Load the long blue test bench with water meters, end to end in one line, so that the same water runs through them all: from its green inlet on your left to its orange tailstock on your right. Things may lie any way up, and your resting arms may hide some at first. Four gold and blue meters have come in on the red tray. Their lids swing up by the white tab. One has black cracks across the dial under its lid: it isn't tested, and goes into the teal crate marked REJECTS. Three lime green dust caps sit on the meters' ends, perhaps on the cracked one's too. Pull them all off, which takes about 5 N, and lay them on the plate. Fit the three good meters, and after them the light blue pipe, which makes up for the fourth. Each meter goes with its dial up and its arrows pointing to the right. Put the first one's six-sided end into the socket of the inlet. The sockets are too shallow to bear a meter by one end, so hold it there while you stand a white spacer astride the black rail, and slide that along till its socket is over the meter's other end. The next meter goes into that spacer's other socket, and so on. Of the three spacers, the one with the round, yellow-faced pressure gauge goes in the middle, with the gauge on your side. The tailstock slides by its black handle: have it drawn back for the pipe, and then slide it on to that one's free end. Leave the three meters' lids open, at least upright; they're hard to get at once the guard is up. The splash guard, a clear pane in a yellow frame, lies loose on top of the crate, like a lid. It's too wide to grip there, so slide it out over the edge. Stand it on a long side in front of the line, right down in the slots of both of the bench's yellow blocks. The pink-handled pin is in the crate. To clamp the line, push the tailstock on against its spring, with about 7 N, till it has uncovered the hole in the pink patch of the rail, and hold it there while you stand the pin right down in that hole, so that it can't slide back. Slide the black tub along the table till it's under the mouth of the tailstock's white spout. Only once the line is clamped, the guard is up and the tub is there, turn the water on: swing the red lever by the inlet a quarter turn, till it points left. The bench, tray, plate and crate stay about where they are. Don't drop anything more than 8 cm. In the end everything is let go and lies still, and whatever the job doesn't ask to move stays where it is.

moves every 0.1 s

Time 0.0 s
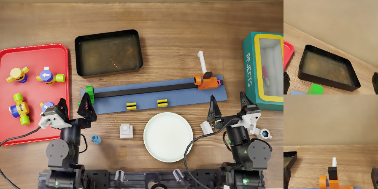C572 R563674308486498599599508514094 L445678307499505600587451503094

R508502499495504505462 L504497498498506505462
R516505498491508511462 L508493496495512510462
R522498496489511515483 L515486493495518514483
R523484494491512518500 L523474491497524516500
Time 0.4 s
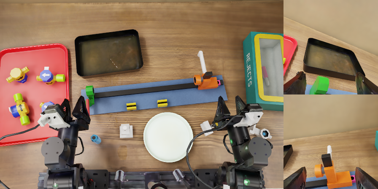C572 R567679307493511599598520504057 L444680305506514599591458501057

R523483494492512518500 L528477490497527517500
R522489495491512519500 L530483490497527517500
R520493496490511519500 L530487489497528517500
R518493496490510519500 L528487489498527517500
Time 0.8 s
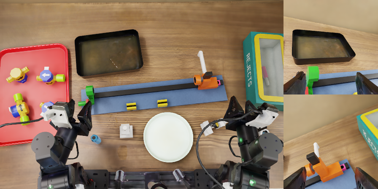C572 R576680305506526596592537484057 L451680302526526593594470482057

R517493496491510518500 L526487490499526517500
R517493496491509518500 L525487490500526517500
R517494497491509518500 L525488490500526517500
R517493498491509517500 L525488490501526517500
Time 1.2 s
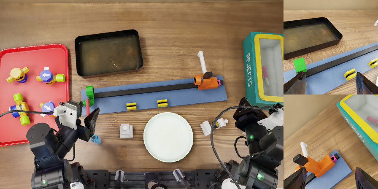C572 R584683303513543590579550465057 L458681299543539582590481462057

R516493498491509517500 L522489492501525518500
R517493498491509516500 L519492493500524519500
R518494498491509516500 L517493495500523519500
R518495498491509516500 L516493495501523519500
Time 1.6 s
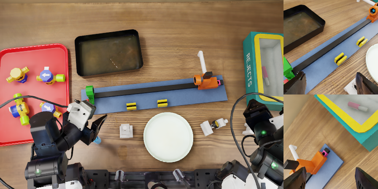C572 R590686300514559579562557446057 L465682295554552566580491441057

R518494499492509515500 L514495496501522518500
R519494499492510514500 L513496496500521518500
R520494499492510514500 L512498497499520518500
R520495498492510514500 L512498498500520518500
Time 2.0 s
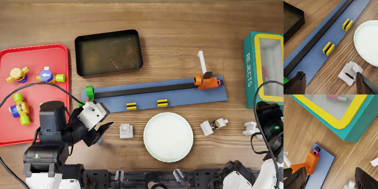C572 R596689298512571569546558433057 L470684291558564550567498425057

R522496497491511513500 L511499498500520517500
R524498496490512512500 L510499498500519517500
R525499496489512512500 L510500499500519517500
R525501495488512512500 L510501500499519517500
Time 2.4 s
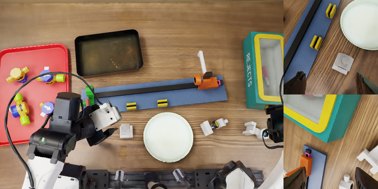C572 R602693295504584554523552418057 L475687288555577531545503411057

R525502494488512512500 L509504500499519516500
R525501494489513512500 L509505501498519516500
R524503493489513512500 L508506501498519516500
R523505493488513512500 L508506502499520515500
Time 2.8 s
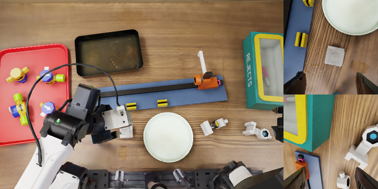C572 R608696292494591541503541409057 L478691285546588513525501403057

R522506492487512512500 L505509502498519514500
R522507491487512512500 L503513502497518513500
R520508490487513512500 L501506504500513508500
R518510489487513513500 L501499506502508504500
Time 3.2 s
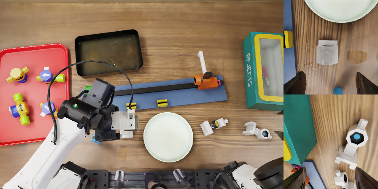C572 R612701289482594528486525404057 L479697284535594500509497400057

R515510489487512512500 L502493507504504501500
R514509490488511510500 L503493507503502500500
R512507492490509508500 L503493505
R509505494493507506500 L503493505
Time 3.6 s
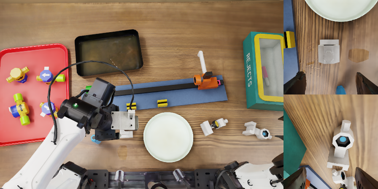C572 R614705285471594518473510404057 L479696285535594501506499400057

R506505495494506505500 L502495504
R504504496495505504500 L501498503
R504504496495505504500
R504504496495505505500
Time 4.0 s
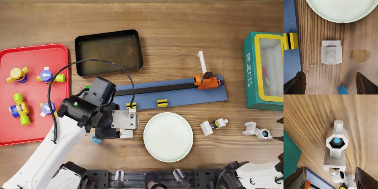C572 R614707284466593516469504405057 L479695285535594501506499400057

R505503497496504503500
R506501499497502501500
R506498500
R506498500
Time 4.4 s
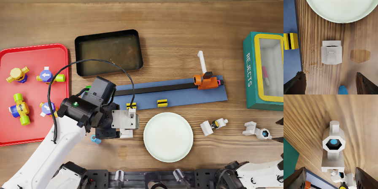C572 R613708283463592514466500406057 L479695285535594502506500400057

R506498501
R506498501
R505499500
R502499500
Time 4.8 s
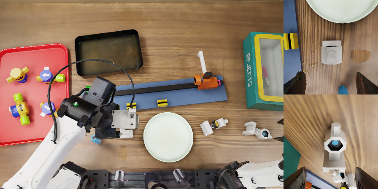C572 R614708283464592513466500406057 L479695286535594502506500400057

hold
hold
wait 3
R493513500501500501500 L501514498499500501500
R486525501501500502500 L502527495498499501500
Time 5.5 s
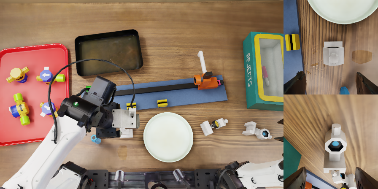C572 R615709283465593514466501406057 L480696287536593503505502400057

R478533499501500504500 L501538491496499502500
R476527497499500506500 L497537486494498504500
R478524499500499506500 L498532488495498503500
R482522502501500504500 L499527490496498502500
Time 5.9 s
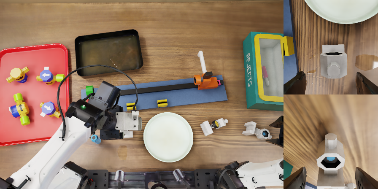C572 R612716282464592513465499406057 L481704286535594503505501400057

R482521501501500504500 L498527490496498502500
R482517501501500504500 L498524490496498502500
R485514501501500503500 L497521490496498502500
R488511501 L499517492497499502500
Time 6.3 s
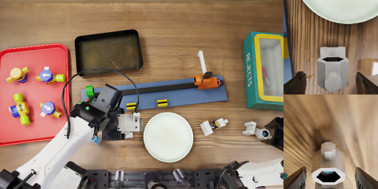C572 R610722282463592513465499406057 L482709286535594502506500400057

R491510501500500502500 L501514494497499502500
R493510502500500501500 L502513495498500501500
R494511501 L502512496
R493510500500500501500 L501511496
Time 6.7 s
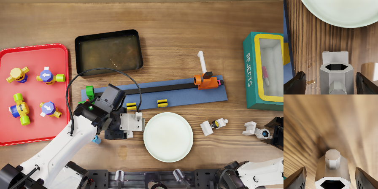C572 R611724283465593514464500407057 L484710287535594503505501400057

R492508499 L499511494
R490505498 L498509494
R490505498 L497508494
R490505498 L497508494
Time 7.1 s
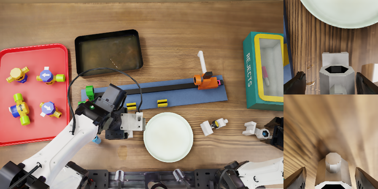C572 R611724283465593514464500407057 L484711287535594502505501400057

R491504499 L497508494
R493502500 L497508494
R496501501 L497507493
R497500501 L497505495
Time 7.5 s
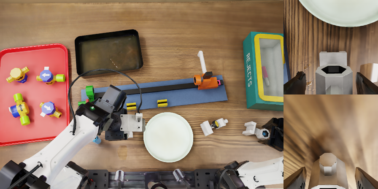C572 R609726283464592513464499407057 L484712286534594501505500400057

R499500501 L499503497
L499502499
hold
hold
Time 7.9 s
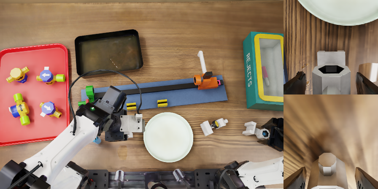C572 R609726283463592513464499407057 L483713286534594501506499400057

hold
R500499500500500500469
R500499500500500500469
R501499500500500499485
